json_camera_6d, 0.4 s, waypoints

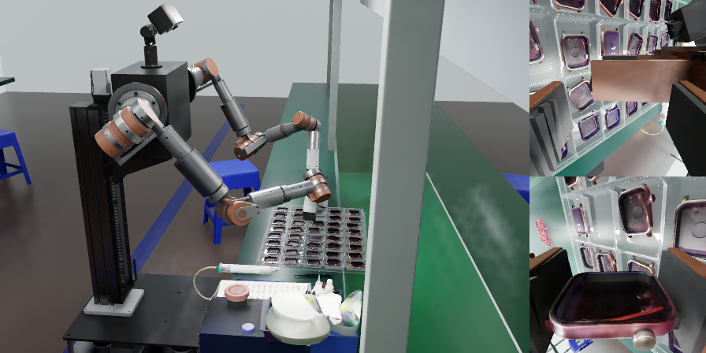R 173 118 1970, 8 43 90, -17 89 -41, 45. L 174 59 1992, -7 90 -43, -8 -43 -90, 50. Camera 874, 0 -94 -34
{"right": {"position": [0.173, 0.118, 1.970], "rotation": [0.982, 0.120, -0.145, -0.171, 0.895, -0.413], "gripper": 0.045}, "left": {"position": [0.174, 0.059, 1.992], "rotation": [0.995, 0.028, -0.099, -0.077, -0.430, -0.900], "gripper": 0.050}}

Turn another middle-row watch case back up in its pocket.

{"right": {"position": [0.171, 0.117, 1.972], "rotation": [0.467, 0.781, -0.415, -0.881, 0.454, -0.137], "gripper": 0.034}, "left": {"position": [0.174, 0.059, 1.992], "rotation": [0.995, 0.028, -0.099, -0.077, -0.430, -0.900], "gripper": 0.050}}
